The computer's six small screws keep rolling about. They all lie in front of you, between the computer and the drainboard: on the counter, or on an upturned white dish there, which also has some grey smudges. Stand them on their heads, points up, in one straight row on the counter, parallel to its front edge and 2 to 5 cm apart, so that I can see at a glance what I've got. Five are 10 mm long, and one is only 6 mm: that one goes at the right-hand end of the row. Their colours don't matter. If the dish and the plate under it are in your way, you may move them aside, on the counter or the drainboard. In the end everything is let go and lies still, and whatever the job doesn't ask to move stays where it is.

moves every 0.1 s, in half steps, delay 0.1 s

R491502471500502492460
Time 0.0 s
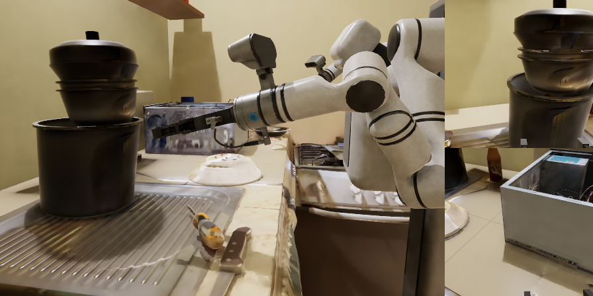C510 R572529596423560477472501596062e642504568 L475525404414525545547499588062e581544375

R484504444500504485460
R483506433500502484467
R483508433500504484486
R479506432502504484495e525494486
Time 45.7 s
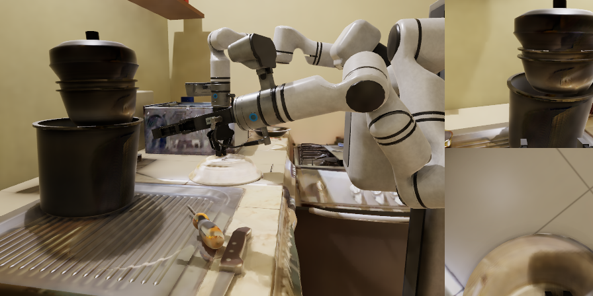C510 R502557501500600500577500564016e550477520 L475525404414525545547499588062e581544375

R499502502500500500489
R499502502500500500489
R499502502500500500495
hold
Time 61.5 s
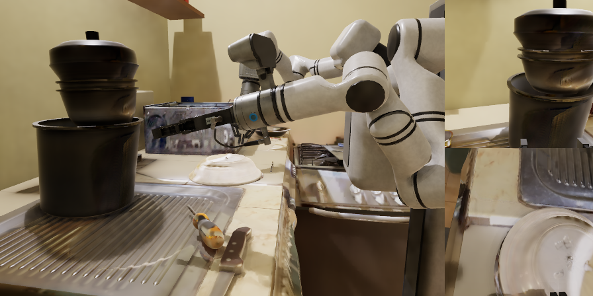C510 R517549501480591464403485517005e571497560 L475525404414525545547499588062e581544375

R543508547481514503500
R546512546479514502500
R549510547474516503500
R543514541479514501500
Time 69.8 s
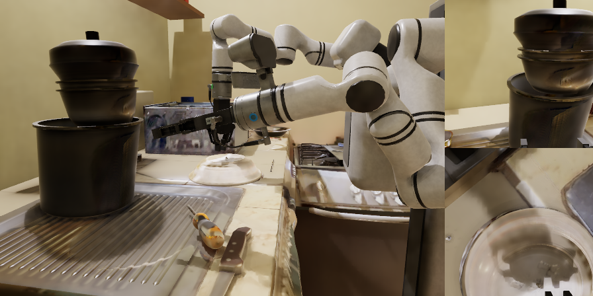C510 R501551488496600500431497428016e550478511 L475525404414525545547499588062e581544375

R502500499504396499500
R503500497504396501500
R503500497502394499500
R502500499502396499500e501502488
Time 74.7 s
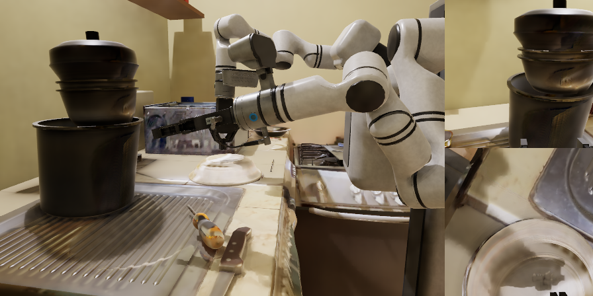C510 R503550488495600496405493471005e551482520 L475525404414525545547499588062e581544375

R539496546476518510500
R547500565475522510500e553564633
R532502548484516506500e542548582
R535504547484514506500
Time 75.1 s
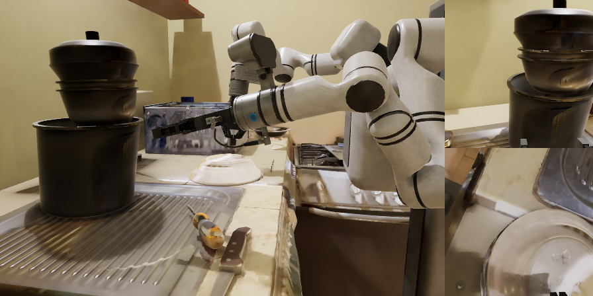C510 R510549496487597481403484484005e557492543 L475525404414525545547499588062e581544375

R543500547479518507500
R539504548484516504500
R537506545482514505500
R543504549477518508500
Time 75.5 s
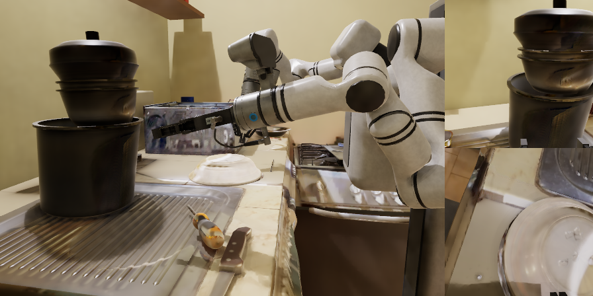C510 R518549505479593471403478497005e569500557 L475525404414525545547499588062e581544375

R541508548482516504500
R542510545481516503500
R545506548476520506500
R538510542482516504500
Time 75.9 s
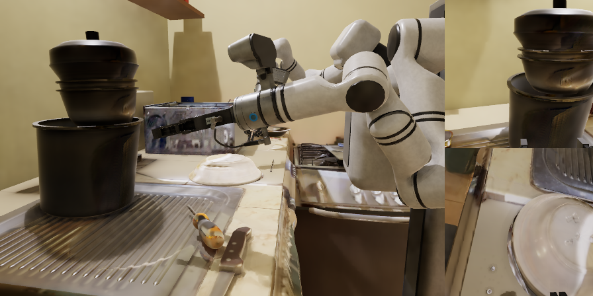C510 R525549513471587459404473512005e587509567 L475525404414525545547499588062e581544375

R539512540481516503500
R542510545473520507500
R534514534481516503500
R533516530481516503500
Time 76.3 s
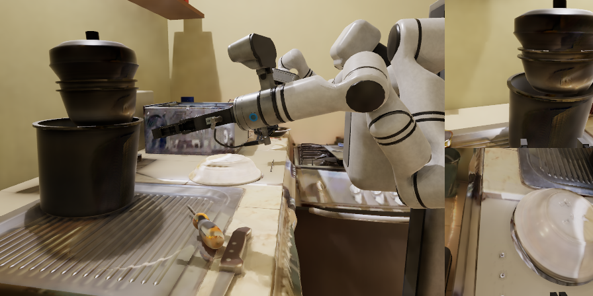C510 R533551522462579451408472528005e607517569 L475525404414525545547499588062e581544375

R536512535473518507500
R543522541467524506500
R538522537465526507500
R531524531464524509500
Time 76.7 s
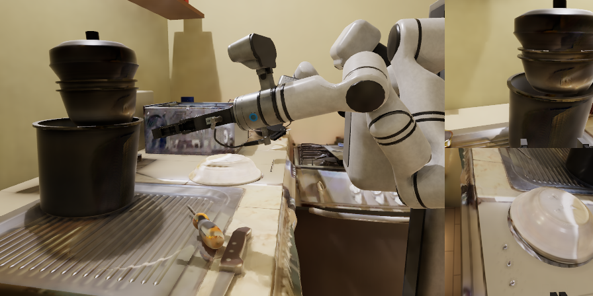C510 R540554530451566444414474544005e624525563 L475525404414525545547499588062e581544375

R526524528466524509500
R521524520466524509500
R518524517466522511500
R513524512466522511500
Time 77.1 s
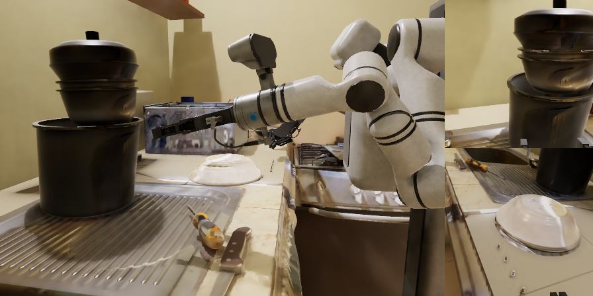C510 R545558536437549439424480562005e635533552 L475525404414525545547499588062e581544375

R510522509464520511500
R507522504463518513500
R503520503467518514500
R500512500479510509500
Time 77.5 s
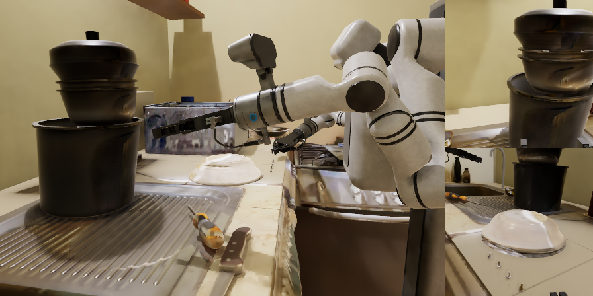C510 R547563538425528440435490576005e637538544 L475525404414525545547499588062e581544375

R500510500479508507500
R498508499478508511500
R499510498477508508500
R497504497486504505500
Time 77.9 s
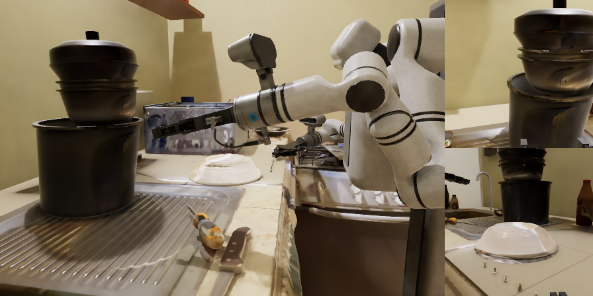C510 R547566538420514442441498581005e635541540 L475525404414525545547499588062e581544375

R497504497
R499506498
R499508498
R499508498
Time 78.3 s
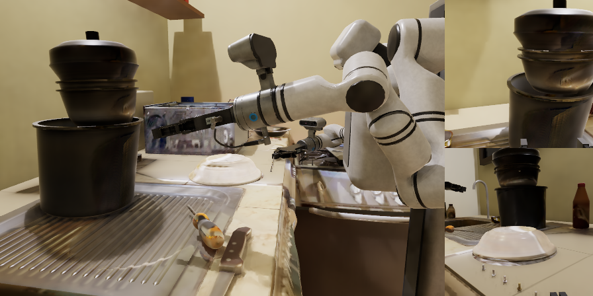C510 R547567538419511443442500582005e634542540 L475525404414525545547499588062e581544375

R499506498
R499504498
hold
hold
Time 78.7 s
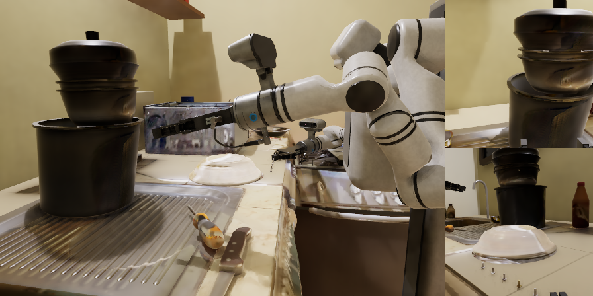C510 R547568538419511443442500582005e634542540 L475525404414525545547499588062e581544375

hold
R501500498500500500514
R501500498500500500511
R501500498500500500507
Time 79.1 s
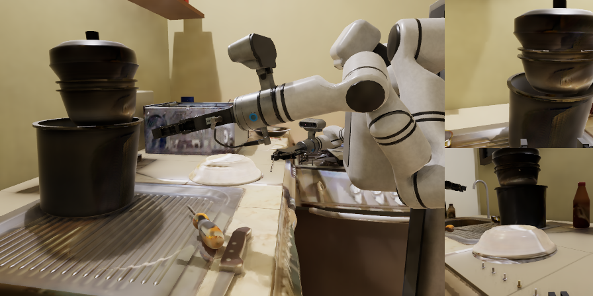C510 R547568538419511442442500581012e633542540 L475525404414525545547499588062e581544375

hold
hold
hold
R502492501
R503482503
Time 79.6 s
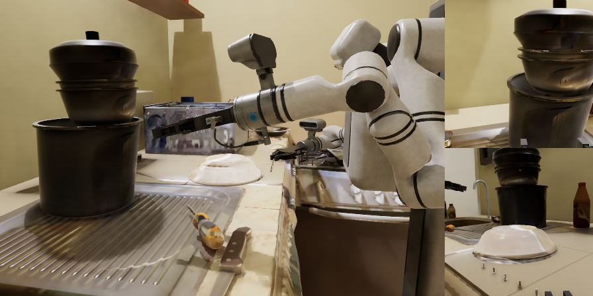C510 R547568538419511442442500581016e634542540 L475525404414525545547499588062e581544375

R519474515506500493540
R534470528512500487540
R541478534514502485533
R536488528512502487514
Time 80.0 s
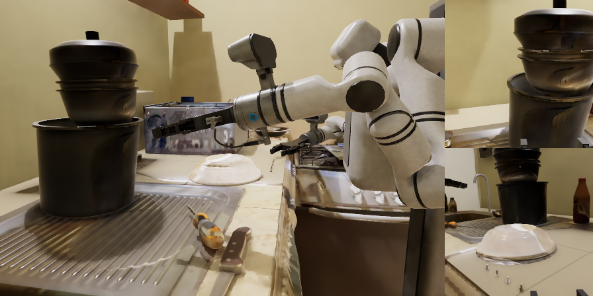C510 R552563541420518443442501581052e638539541 L475525404414525545547499588062e581544375

R529492522509500490505
R517494513505500495500
R513496512505500495500
R515496512505500495500
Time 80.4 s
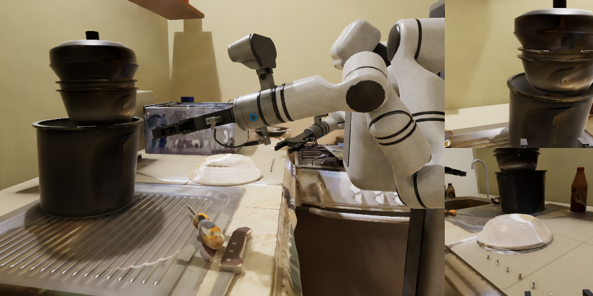C510 R557562544421527444442500582061e643536543 L475525404414525545547499588062e581544375

R515496512505500495500
R514498510504500495500
R512498509
R511498507503500497500
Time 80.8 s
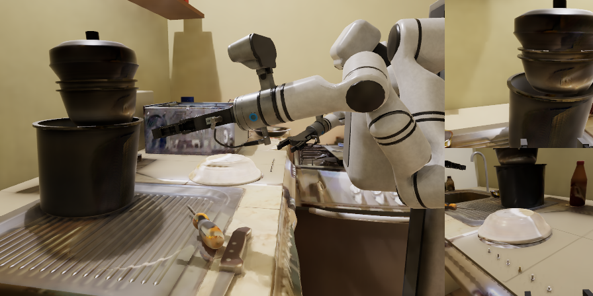C510 R559561546422531445442500582061e645534544 L475525404414525545547499588062e581544375

R509498506503500497500
R508498508503500497500
R508498508
R505498504
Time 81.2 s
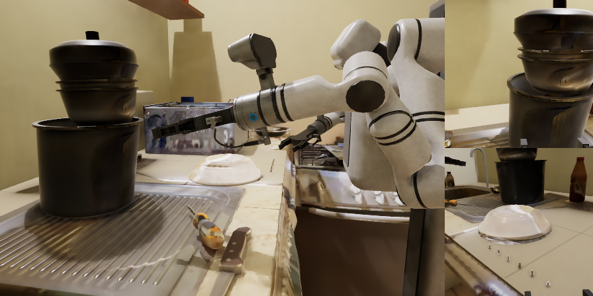C510 R561561547423533445442500582061e646533544 L475525404414525545547499588062e581544375

hold
hold
hold
hold
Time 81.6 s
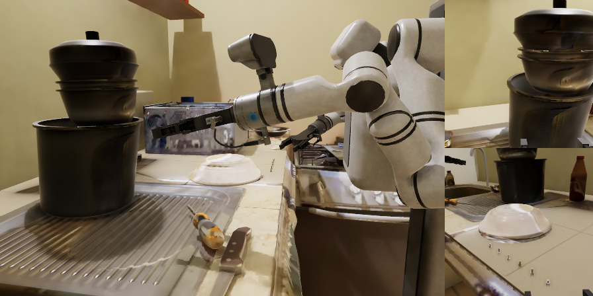C510 R561561548423534445442500582061e646533545 L475525404414525545547499588062e581544375

hold
hold
hold
hold
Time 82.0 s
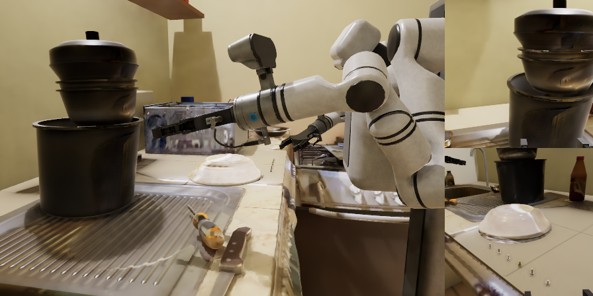C510 R561561548423534445442500582061e646533545 L475525404414525545547499588062e581544375

hold
hold
hold
hold
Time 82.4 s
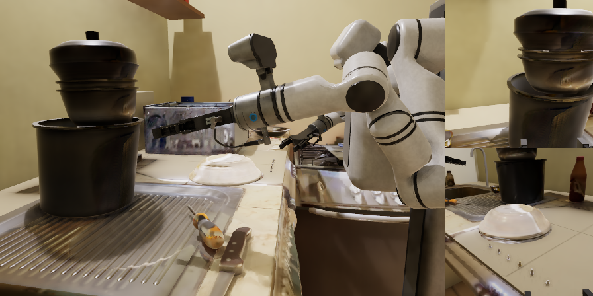C510 R561561548423534445442500582061e646533545 L475525404414525545547499588062e581544375

done
